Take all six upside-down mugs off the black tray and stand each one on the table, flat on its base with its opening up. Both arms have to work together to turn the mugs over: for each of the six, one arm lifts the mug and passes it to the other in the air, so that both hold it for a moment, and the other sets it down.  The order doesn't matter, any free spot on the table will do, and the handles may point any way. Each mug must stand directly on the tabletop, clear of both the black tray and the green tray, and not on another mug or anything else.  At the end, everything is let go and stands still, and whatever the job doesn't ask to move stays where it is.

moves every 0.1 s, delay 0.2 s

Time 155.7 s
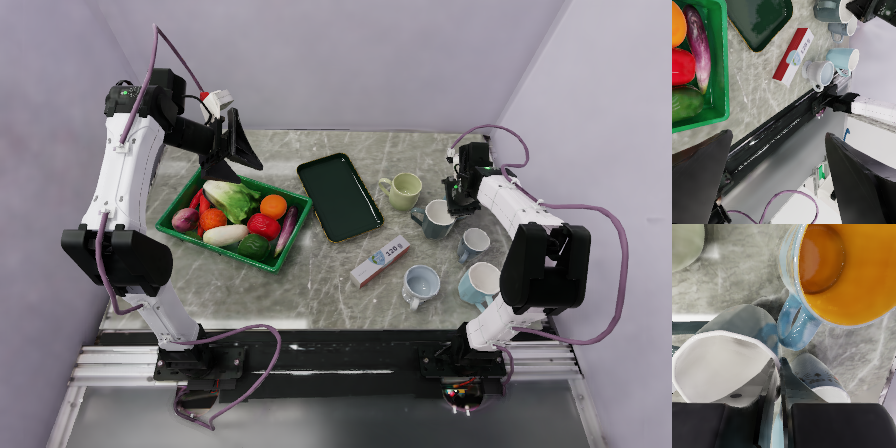C559 R586697373509589544599488505006 L459644364572566522569430484089

R480512482492506513495
R481511482492506513495
R481511482492505512495
R482510483492504511495
R483510483493503510495
R485509485493502509495
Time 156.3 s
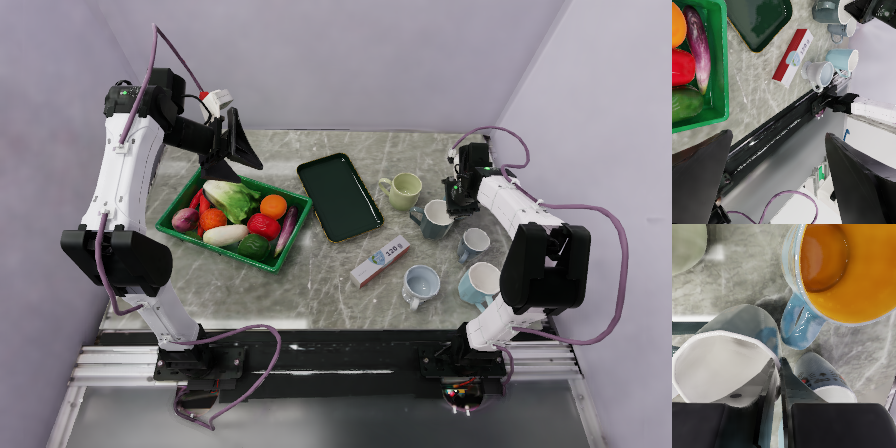C559 R585697372507590544600491502006 L459643364572565523569430484089

R488507487494501507495
R491507488494500505495
R492506489494499504495
R495504493495499504525
R499503497495499503525
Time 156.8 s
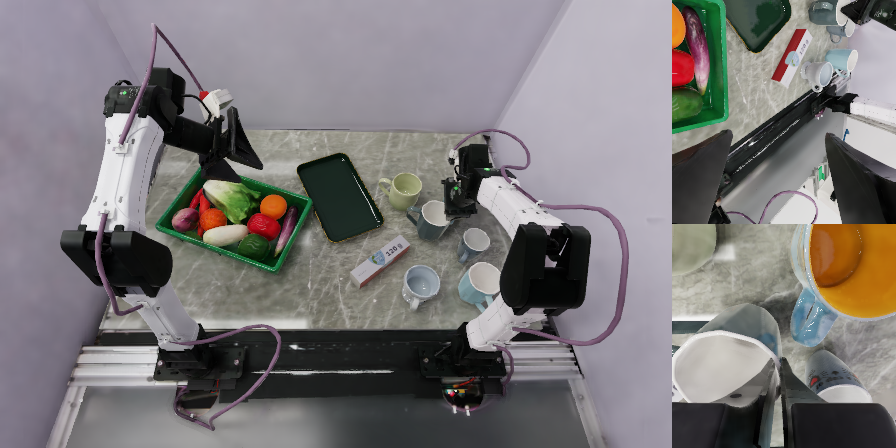C559 R583698371504590543600496498006 L460643364572565523569429483089

R500502498495498503522
R507494509
R511483516506501496506
R513476519508501495506
R513464520509501495505
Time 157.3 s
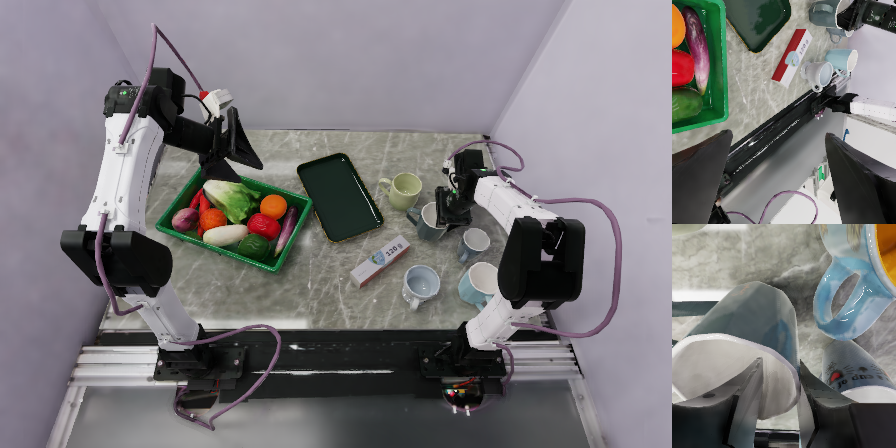C559 R579703365496595530600504501031 L460643364572565523569429483089

R513454522510501495500
R514440523511501495500
R515431521511501494500
R519425515510501494500
R523422511510501494500
